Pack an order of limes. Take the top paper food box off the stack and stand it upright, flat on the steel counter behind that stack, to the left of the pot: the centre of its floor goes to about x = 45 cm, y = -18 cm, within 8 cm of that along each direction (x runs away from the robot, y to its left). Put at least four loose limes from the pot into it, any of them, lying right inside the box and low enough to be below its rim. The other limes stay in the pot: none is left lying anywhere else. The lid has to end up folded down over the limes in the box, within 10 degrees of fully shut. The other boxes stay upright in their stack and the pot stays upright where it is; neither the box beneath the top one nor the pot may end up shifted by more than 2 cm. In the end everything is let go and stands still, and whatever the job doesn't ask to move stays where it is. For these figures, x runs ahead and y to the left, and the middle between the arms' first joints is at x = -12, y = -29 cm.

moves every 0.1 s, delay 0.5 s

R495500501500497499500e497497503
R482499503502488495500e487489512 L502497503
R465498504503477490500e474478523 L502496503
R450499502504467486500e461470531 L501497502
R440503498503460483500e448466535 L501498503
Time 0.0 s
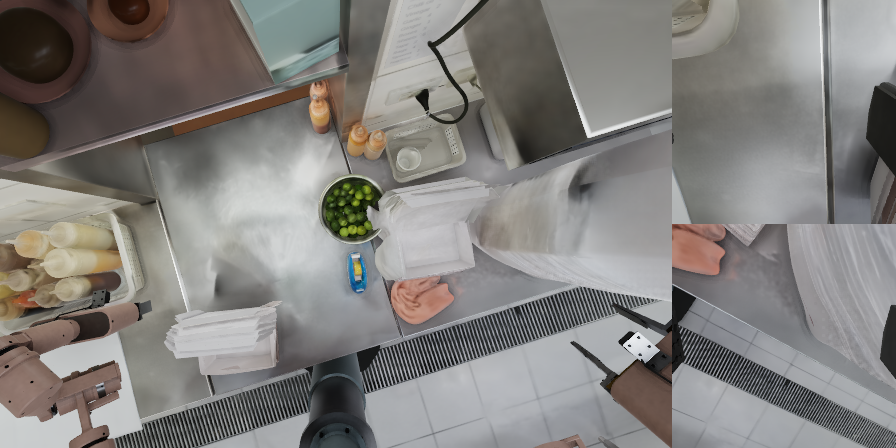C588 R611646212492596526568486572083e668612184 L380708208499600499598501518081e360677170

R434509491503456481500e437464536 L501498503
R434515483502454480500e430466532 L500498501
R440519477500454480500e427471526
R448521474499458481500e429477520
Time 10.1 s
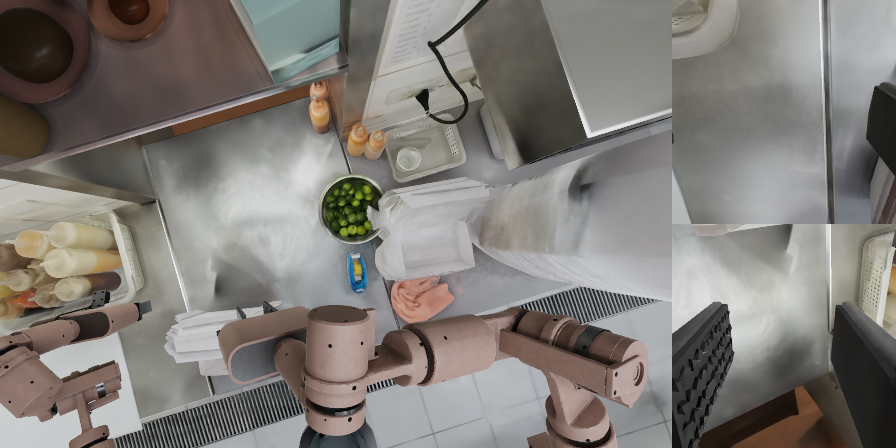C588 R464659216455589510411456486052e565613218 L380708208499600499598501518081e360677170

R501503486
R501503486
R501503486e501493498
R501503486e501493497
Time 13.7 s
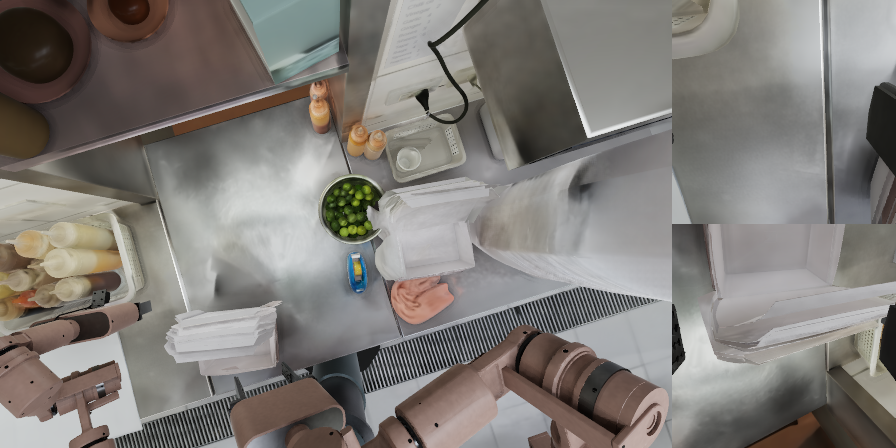C588 R467665185454588509411456486082e563605213 L380708208499600499598501518081e360677170

hold
hold
R495519495500501499500e491508500
R485561481500502498500e470528497
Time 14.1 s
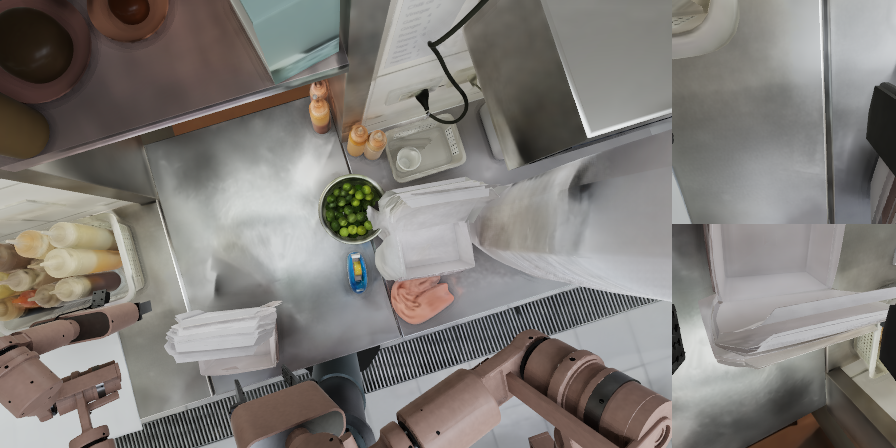C588 R467665184454588510411456486082e563604212 L380708208499600499598501518081e360677170

R481590462500501497500e455543493
R487576459e461538491
R495536475e482518494
R499509493
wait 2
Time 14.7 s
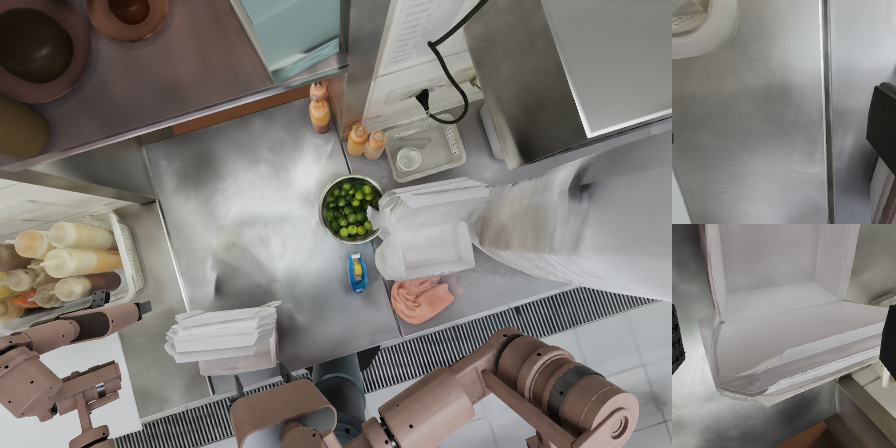C588 R462686178457589511410458490082e556610211 L380708208499600499598501518081e360677170

hold
R499514507e502510505
R499548520499501499500e502529511
R503575528499502497500e503544513
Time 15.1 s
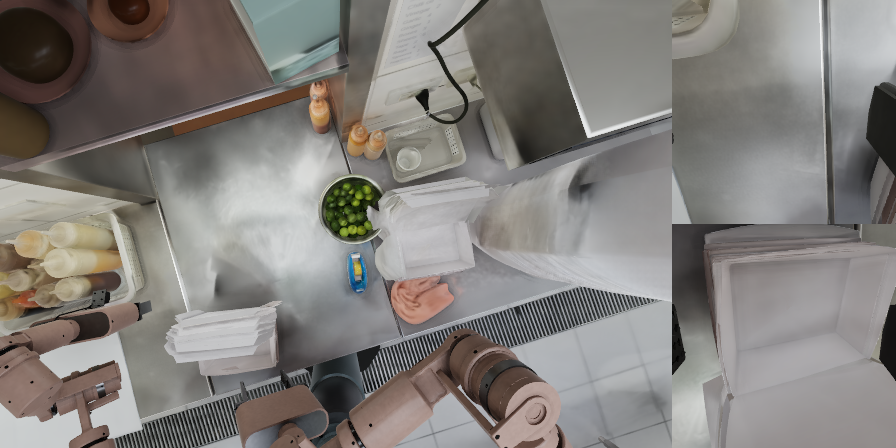C588 R461696171458590510410459488082e548618210 L380708208499600499598501518081e360677170

R506566522500501496500e502538509
R504532508e500519504
R501508501
hold
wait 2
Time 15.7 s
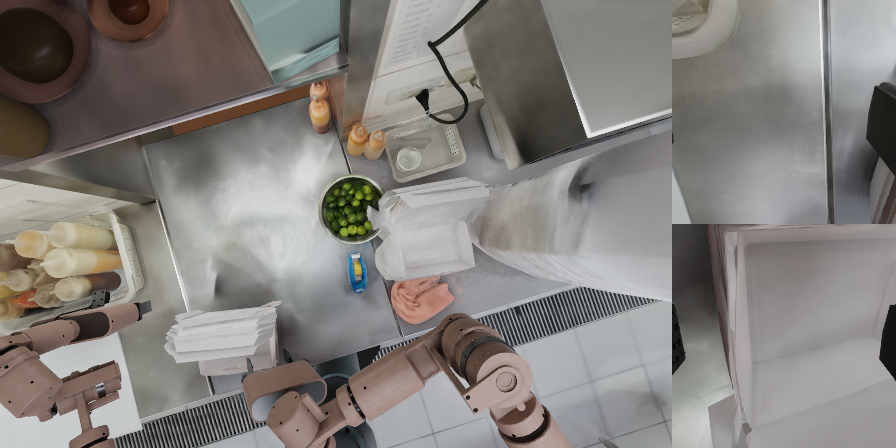C588 R462718181461591511408462490082e549628213 L380708208499600499598501518081e360677170

R500501500500500500460
R500502500500500500460
R499502500500500500460
R500501500500500500460e501506501
R500500500500500500468e501506501
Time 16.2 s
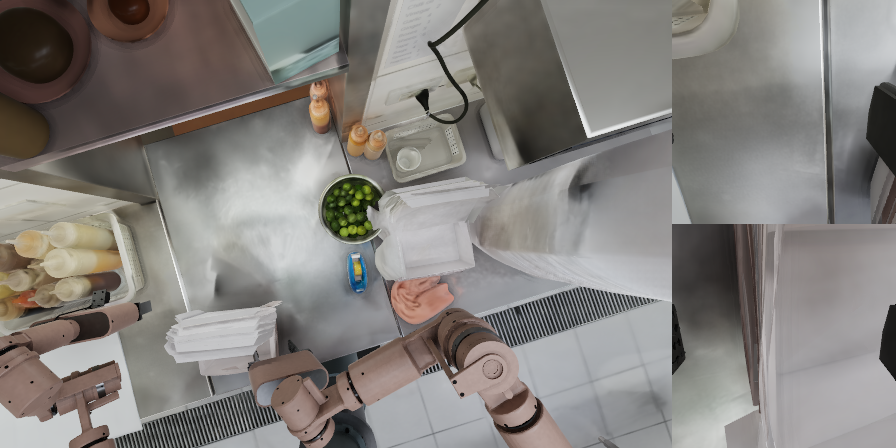C588 R462720181461592511408462490082e549632214 L380708208499600499598501518081e360677170

R500500500499500500486
hold
hold
hold
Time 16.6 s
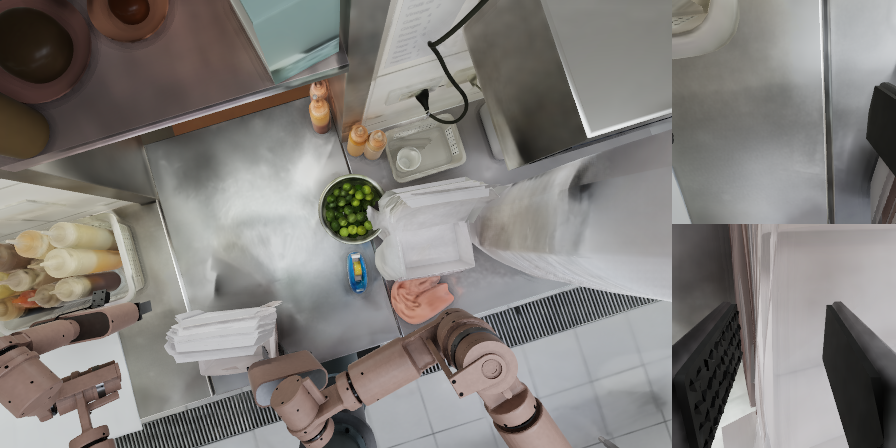C588 R462720181461591511408462490024e549632214 L380708208499600499598501518081e360677170

hold
hold
hold
R500494498
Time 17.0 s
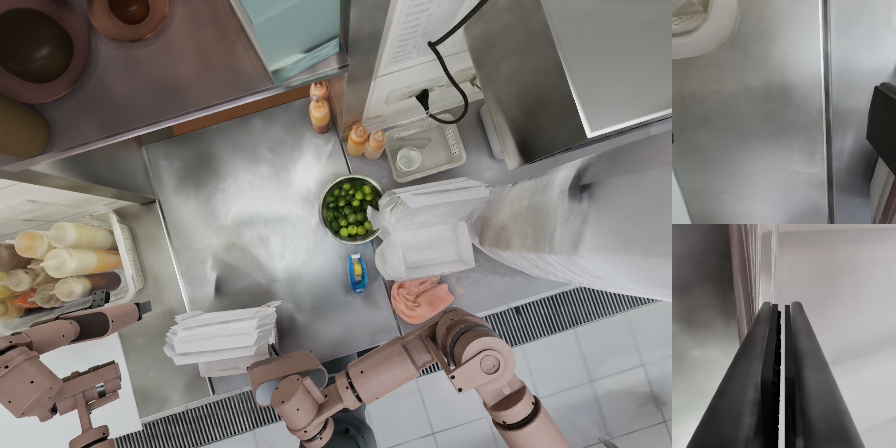C588 R461720181461591511408462489001e549633214 L380708208499600499598501518081e360677170

R500488497
R500486497
R500486498
R500488498
R500487498e500502500
R500486498e499502500
R500486497
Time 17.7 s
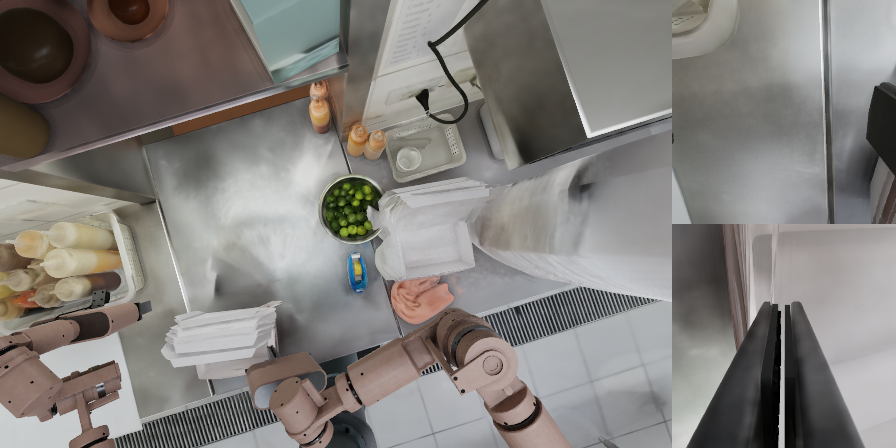C588 R461717180461591510408462490001e549632214 L380708208499600499598501518081e360677170

R500486497
R500488498
R500494499
hold
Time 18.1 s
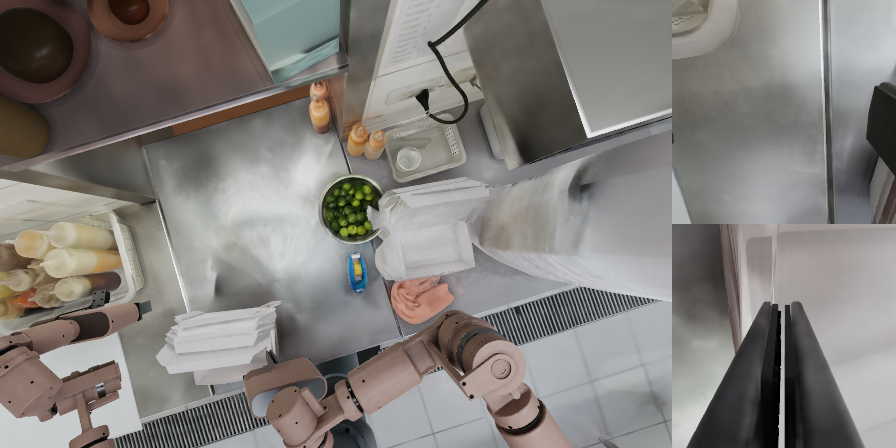C588 R461712179461592510408462490001e549630213 L380708208499600499598501518081e360677170

hold
hold
R503498496500496500500e503495501
R513495483500486501500e513483505
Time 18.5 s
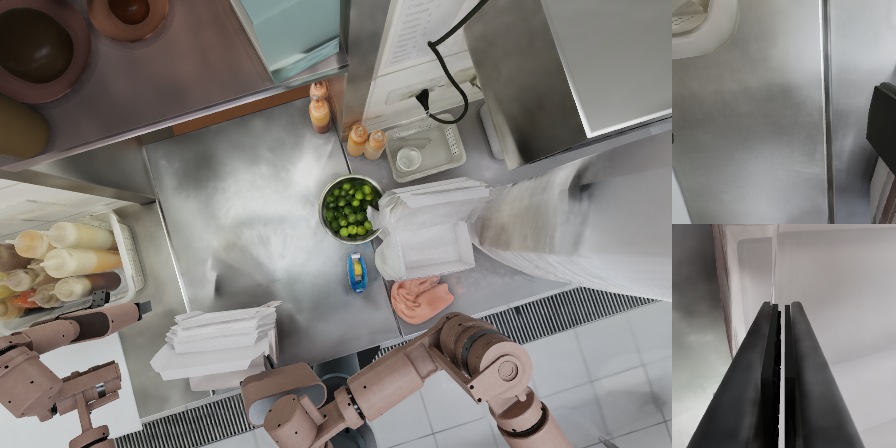C588 R461707178461591510408462490001e549628213 L380708208499600499598501518081e360677170

R526492469499476502500e525470508
R539490462498471502500e534462509
R545488461497472502500e537459506
R542488467497478502500e533464503
R529491480498487502500e523476501
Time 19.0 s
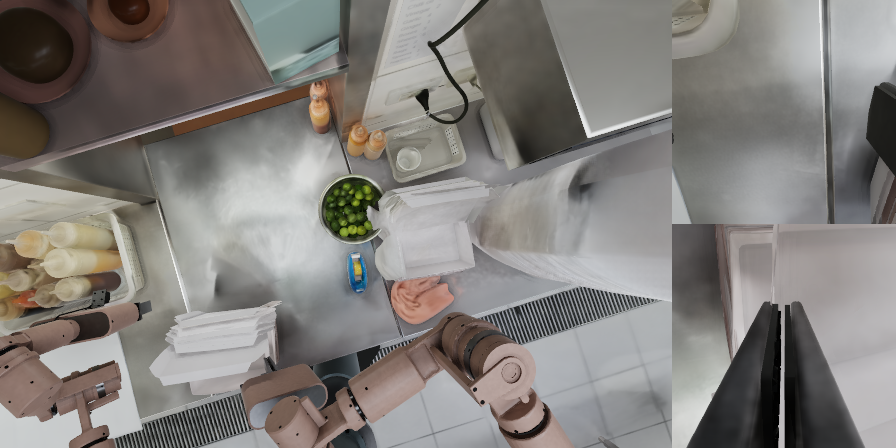C588 R462706176460591507409461484001e551626213 L380708208499600499598501518081e360677170

R512496493499495501500e511489500
R503499500
hold
hold
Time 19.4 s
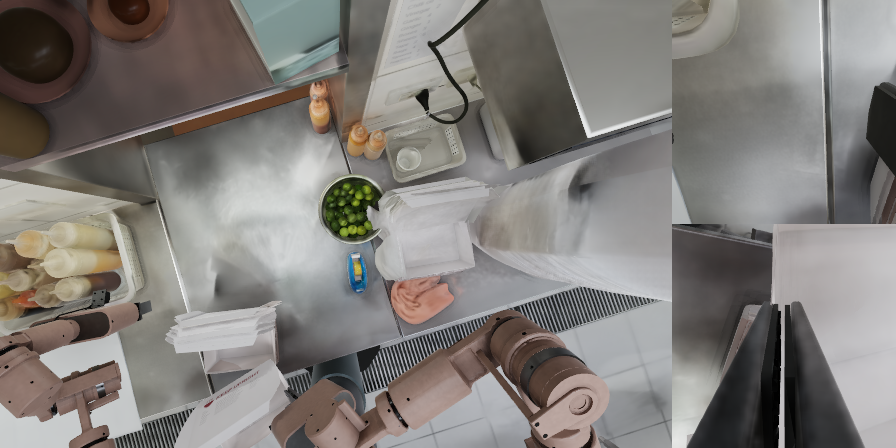C588 R477702159458590487424457451001e562613216 L380708208499600499598501518081e360677170

hold
hold
R502495505500503499500e504496500
R510482517498512497500e517488501
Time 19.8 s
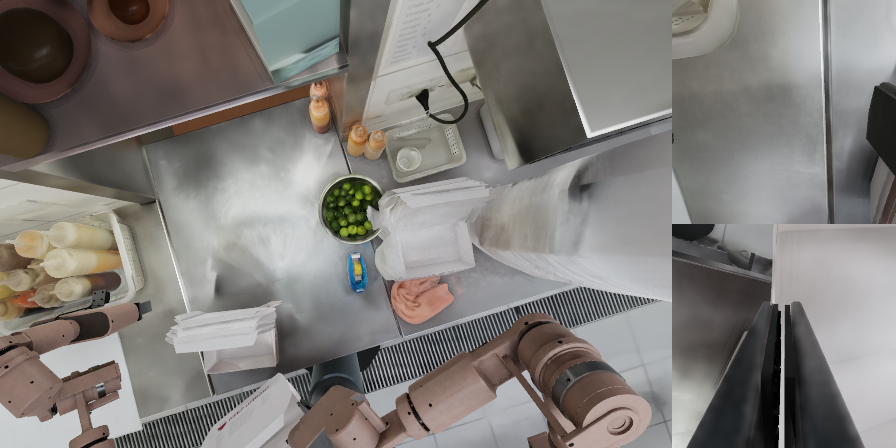C588 R483701155458589483429456445001e567607216 L380708208499600499598501518081e360677170

R522465530496523495500e534478501
R534448538495531495500e550469498
R545437539495534495500e560465493
R552433534496535496500e565465488
R556435525496533498500e564469483
R554443515497528499500e560476481
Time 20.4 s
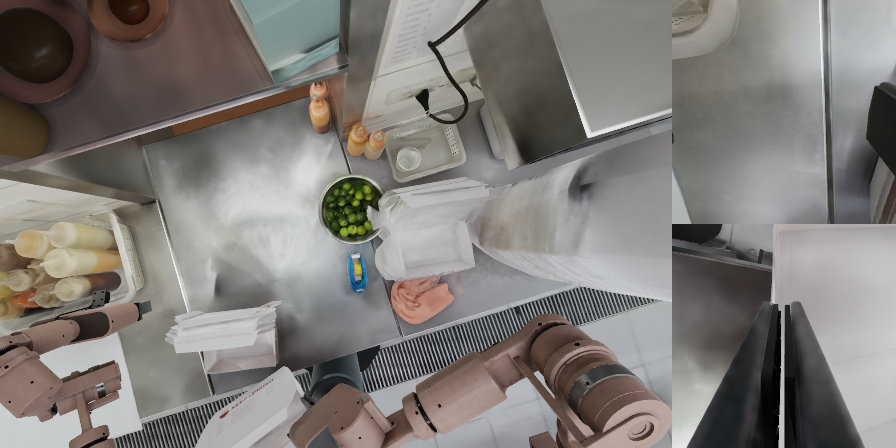C588 R488694162460591487418458461001e575603216 L380708208499600499598501518081e360677170

R545457509498522500500e547483482
R529474504500513501500e530490487
R512488503501506501500e508504502
R503496502e489520522
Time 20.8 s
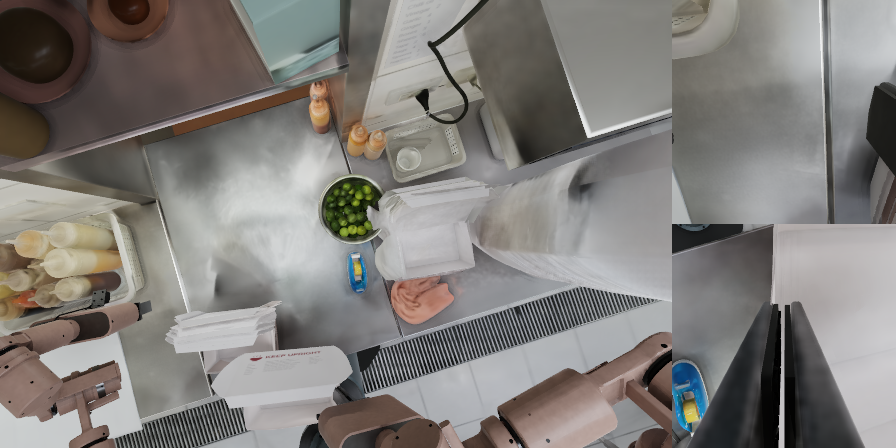C588 R505672174463593498407463503001e594591213 L380708208499600499598501518081e360677170

Re485524527
Re485523527
Re485523527
Re485523527
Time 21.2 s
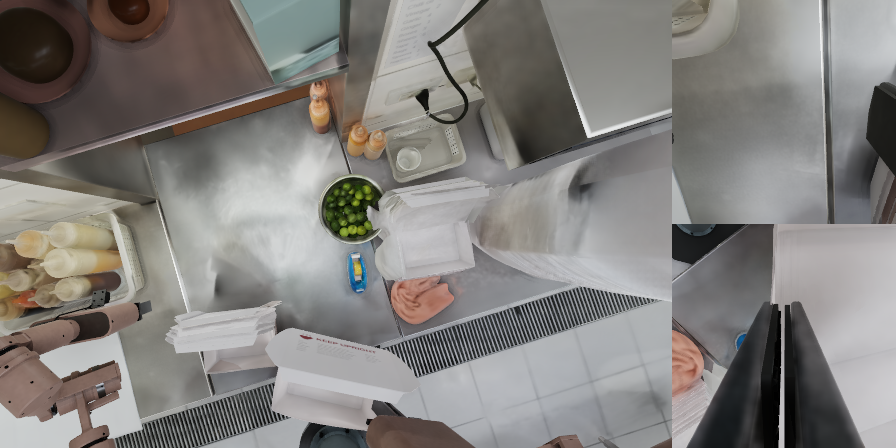C588 R521657177463593505412463529001e614580202 L380708208499600499598501518081e360677170

R496501507e497503504
R487504526502499499500e488511515
R478510549504500498500e477523527
R473520568504501496500e468535536
R475533577504502493500e464545539
R482544576503503491500e463550536
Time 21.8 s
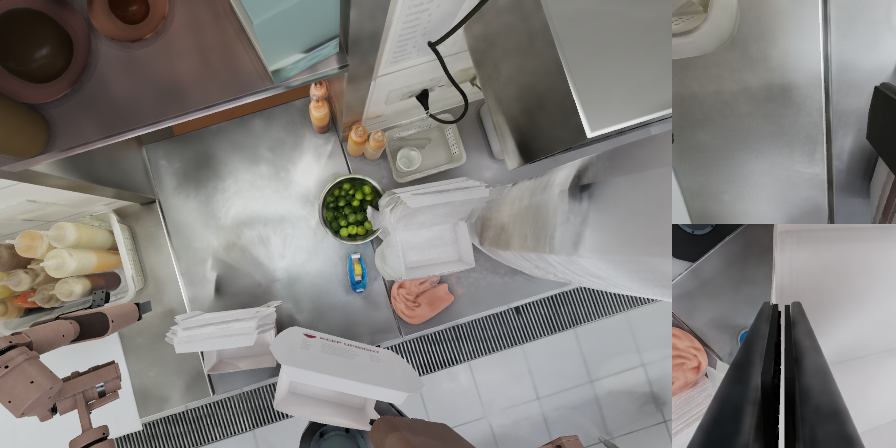C588 R521657178463593506412463529001e613581203 L380708208499600499598501518081e360677170

R490549566502504490500e466550529
R497545550501504490500e473543521
R500531528500502493500e482528512
R500514510e493512505
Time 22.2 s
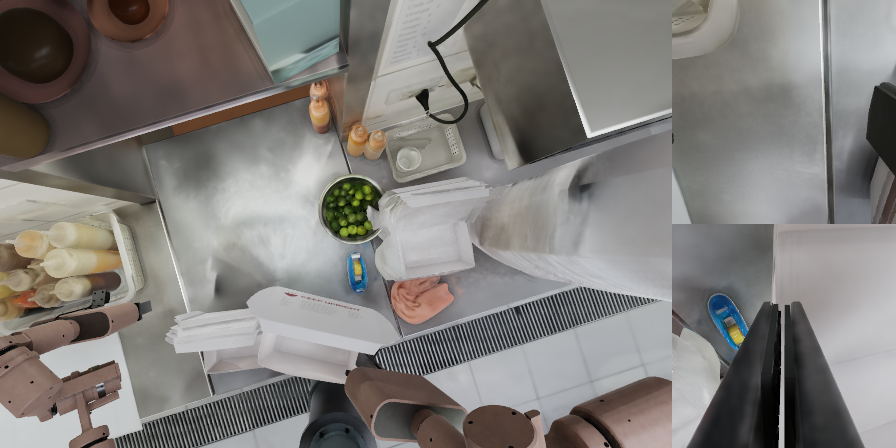C588 R511663204468594513410466526001e604592213 L380708208499600499598501518081e360677170

R500504501
hold
hold
hold
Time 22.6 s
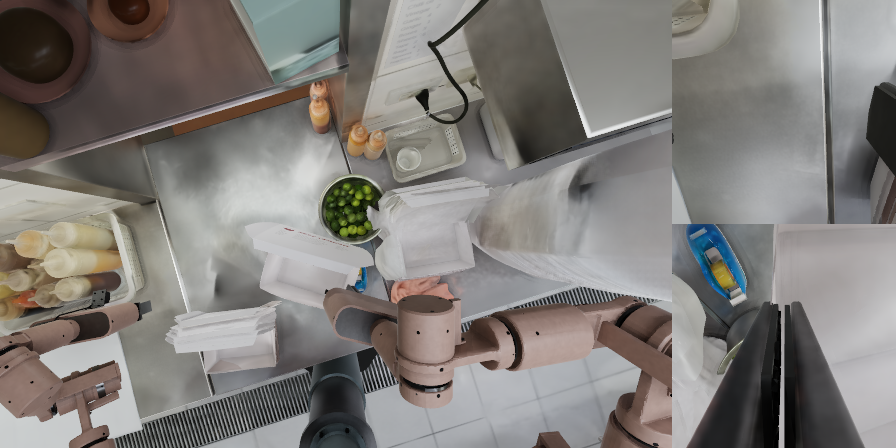C588 R509679225480597516408476530001e594607222 L380708208499600499598501518081e360677170

R495504502e498502501
R483515505498498502500e491509503
R467529509496495504500e483518505
R455545515495494505500e475528506
R448557520496493505500e468535505
R446566524498493505500e464539503
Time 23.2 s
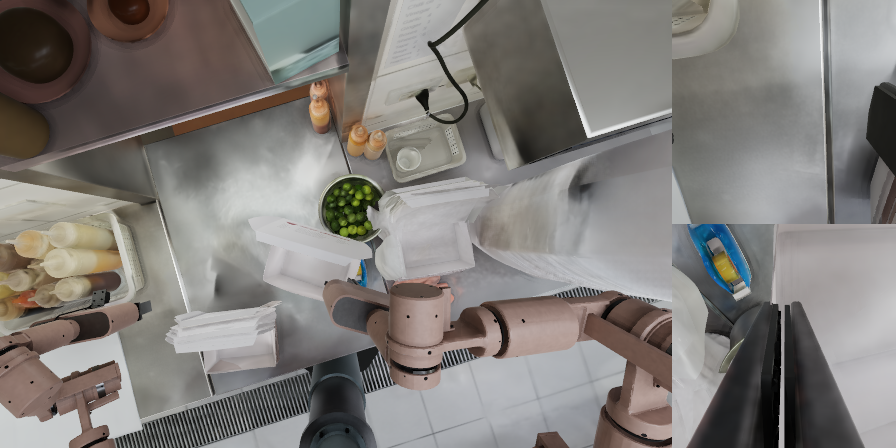C588 R509681226482597516407478530001e592610223 L380708208499600499598501518081e360677170

R449571527501493506500e464541500
R455570528504492505500e466541497
R462564528507493504500e468538494
R469554524507494503500e473533493
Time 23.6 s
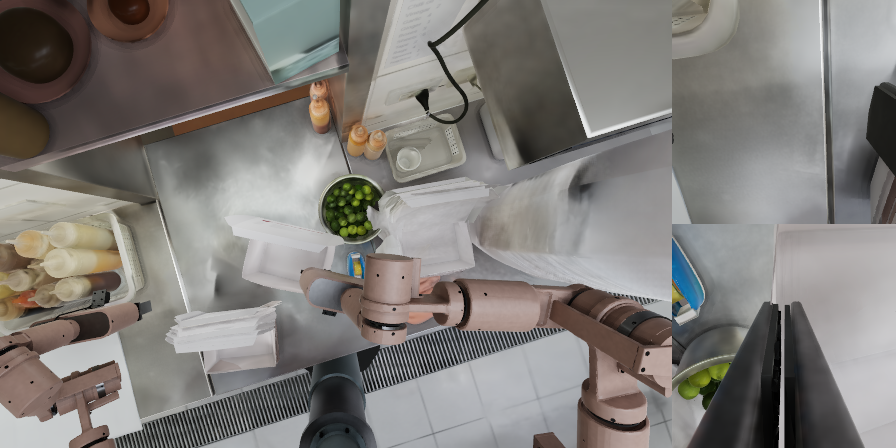C588 R494694231474596510407473524001e585618225 L380708208499600499598501518081e360677170

R478541518507494502500e479525493
R487525510504497501500e488515495
R495510502e495506498
R499503499
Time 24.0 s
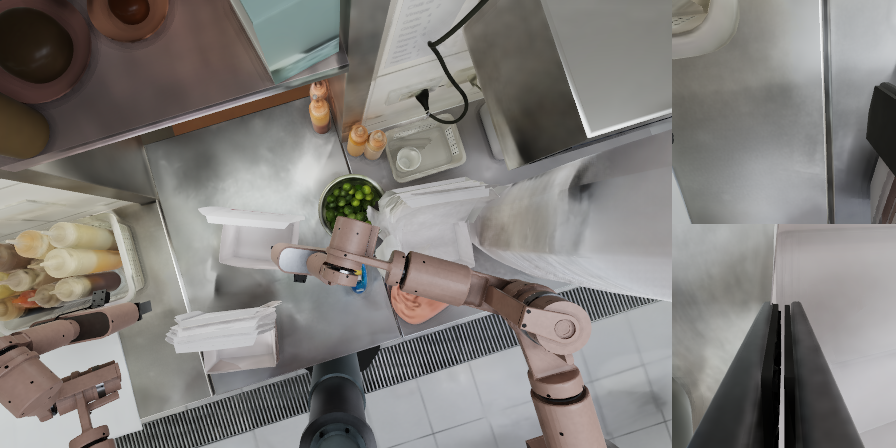C588 R474721244466593510407465512001e571633225 L380708208499600499598501518081e360677170

hold
hold
hold
R500500501500500500528
